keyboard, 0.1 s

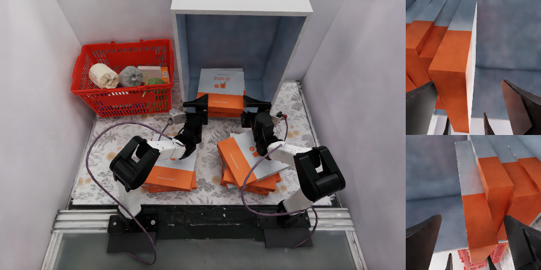R 185 773 620, -2 16 99, -1 99 -16, 84. L 8 763 621, 3 7 100, -1 -100 7, 85. Camera 962, 0 86 52, 100 0 0

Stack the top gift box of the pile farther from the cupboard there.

R> f3 w2 k3 e1 L> f3 k1
